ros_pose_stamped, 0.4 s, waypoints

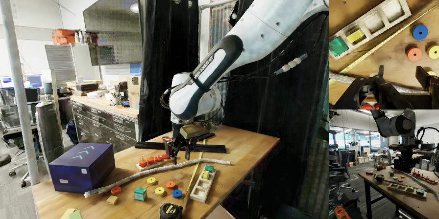R 515 -3 98, 4 1 -100, 21 98 2, 54. Camera 93 461 471, 71 -65 -25, -68 -73 -5
pose: {position: {x: 0.5153, y: -0.0033, z: 0.0983}, orientation: {x: 0.108, y: 0.994, z: 0.008, w: 0.017}}
gripper: {position: 0.0541}

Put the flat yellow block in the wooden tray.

pose: {position: {x: 0.5774, y: 0.1428, z: 0.0939}, orientation: {x: 0.346, y: 0.938, z: -0.004, w: 0.000}}
gripper: {position: 0.0540}
